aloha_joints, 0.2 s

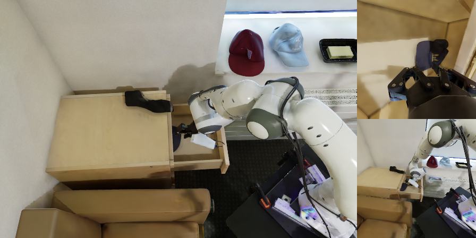R joints 9 67 3 -92 120 158 -66, 630 159 -125, 43 45 -79, 54 57 62, 55. Camera 189 547 1196, 35 -29 -89, -64 -77 0
[0.159, 1.167, 0.058, -1.608, 2.094, 2.764, -1.144, 0.62]

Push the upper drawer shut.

[0.091, 0.954, 0.049, -1.865, 2.088, 2.727, -1.178, 0.39]
